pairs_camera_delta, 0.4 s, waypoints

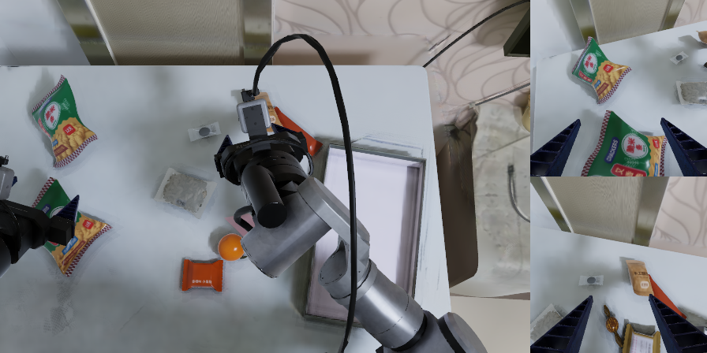R -22 -70 996, -23 -51 83, 96 -27 10, 74. L -341 21 954, 23 -52 82, 96 28 -10, 103. Camera 1027, 0 -33 -94

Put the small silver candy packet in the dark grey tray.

R: position x=-81 y=-10 z=+64 rotation rx=-0.8 ry=+0.3 rz=-0.7 grip=-1
